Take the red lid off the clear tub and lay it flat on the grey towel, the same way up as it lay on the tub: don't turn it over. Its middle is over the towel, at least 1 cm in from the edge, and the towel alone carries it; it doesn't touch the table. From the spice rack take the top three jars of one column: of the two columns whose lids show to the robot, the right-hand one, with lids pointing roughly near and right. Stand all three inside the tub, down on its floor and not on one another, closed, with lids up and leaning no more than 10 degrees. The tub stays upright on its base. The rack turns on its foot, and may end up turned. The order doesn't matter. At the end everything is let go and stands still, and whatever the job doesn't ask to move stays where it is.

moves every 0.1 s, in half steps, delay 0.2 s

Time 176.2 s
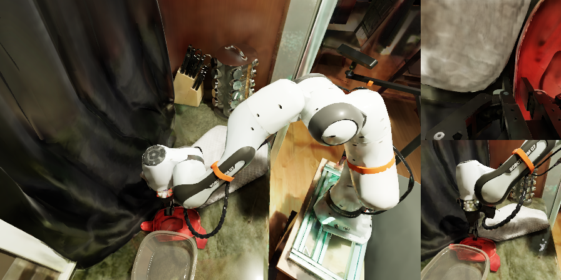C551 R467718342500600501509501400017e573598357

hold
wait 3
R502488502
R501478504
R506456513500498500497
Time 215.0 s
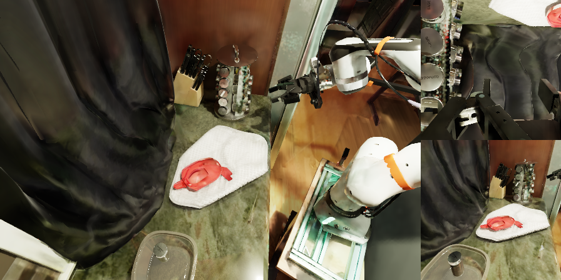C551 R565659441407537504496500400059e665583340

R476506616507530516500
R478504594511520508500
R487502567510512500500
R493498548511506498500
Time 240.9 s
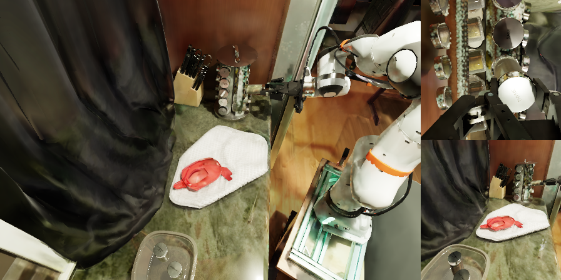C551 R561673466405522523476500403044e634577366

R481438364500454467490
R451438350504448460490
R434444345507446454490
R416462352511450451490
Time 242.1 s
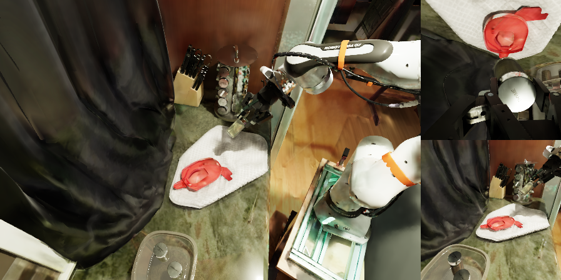C551 R532664401437571468550506414044e652578343

R367512394524478462490
R369512388525482464490
R369510384525484466490
R371510376524486470490
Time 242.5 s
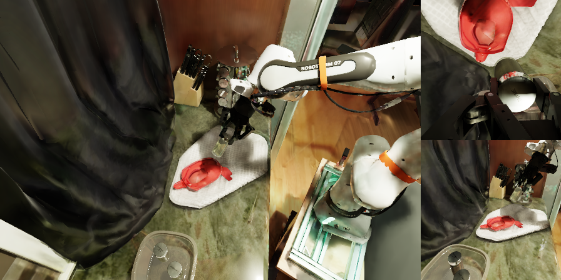C551 R516665381456584467565504424044e642576345

R372508370524488472490
R377508365523492474490
R382508360523494474490
R387506353523498476490
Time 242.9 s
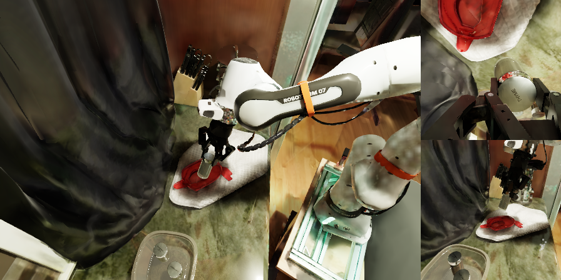C551 R501667359473593474573503432044e630575346

R392506349521500475490
R393504345521502477490
R393504343523502478490
R391508343522502480490
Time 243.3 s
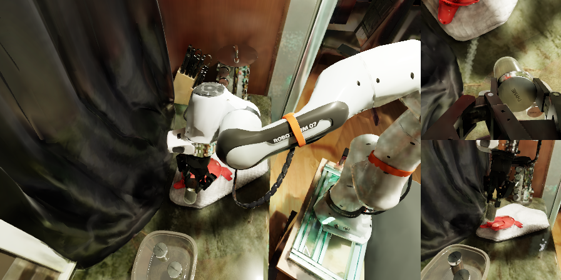C551 R489668335484598485577502436044e615576346

R388512340520504481490
R387524344515506485490
R388532349513506486490
R396538370510508490490
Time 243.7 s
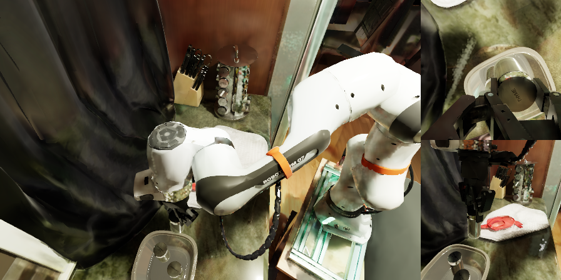C551 R481668313493600494579502439044e599580345

R407540389507510493490
R423532422505510497490
R437522447502510498490
R452508475502510500490
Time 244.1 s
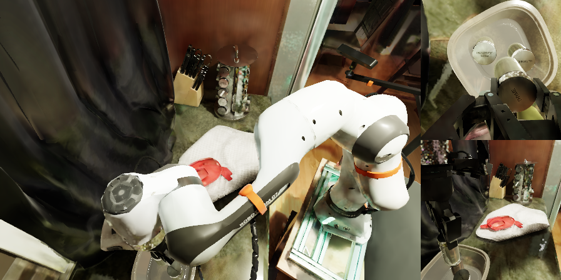C551 R470674290500600500580500440044e579593339

R463500491504510503490
R474496499504510503490
R480496498504508503490
R482496499504508501490
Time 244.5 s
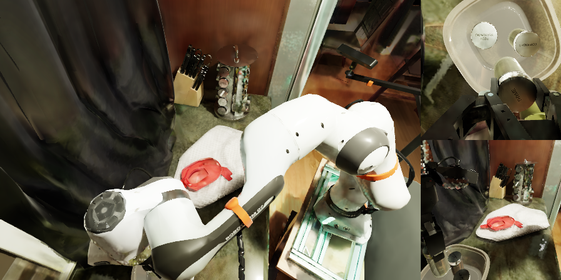C551 R465677285501600499580499440044e573599337

R484498499504508501490
R484500497504506501490
R489502496
R493502497
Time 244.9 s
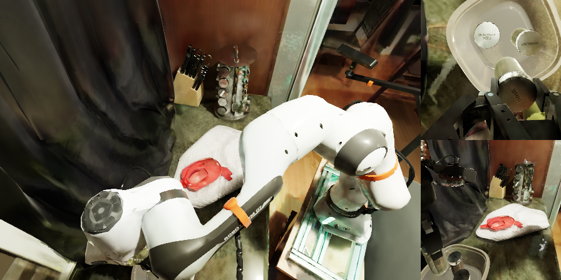C551 R464676286500600500578500438044e572600336

hold
hold
R502496500
R504496501
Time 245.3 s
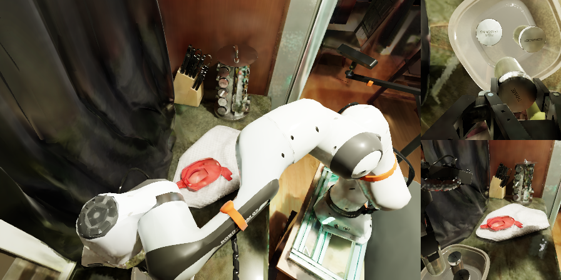C551 R463677285500600501577501437044e570601336

R504498501
hold
R504500503
R504500503
R504500503
R504500503
R504510503
R504520503
R504548503
R500574502
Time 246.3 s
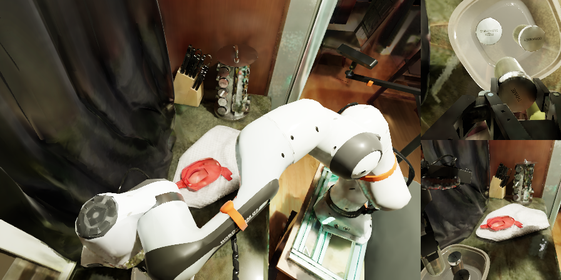C551 R463676285500600501578500437044e570602335

R496602501
R492620500
R491616502
R491604504
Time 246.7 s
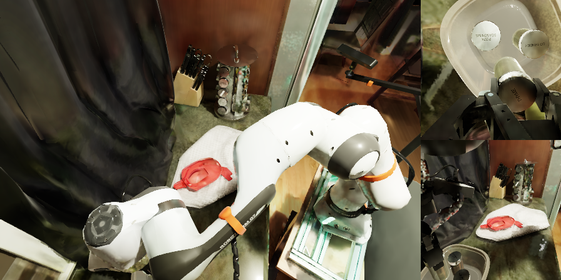C551 R464683285501600501578500438044e570602336

R491574504
R491550502499502506490
R491526502499502506490
R491514502499502506490
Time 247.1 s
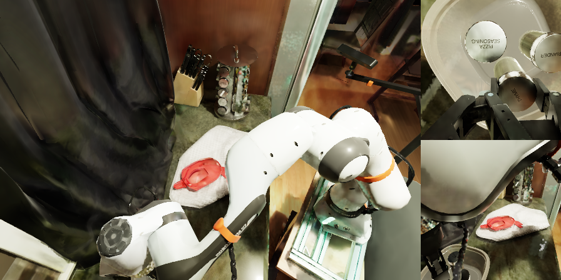C551 R464700285502600501578499438044e567606336

R491508502499502506490
R491506504
R491506504
R493506505
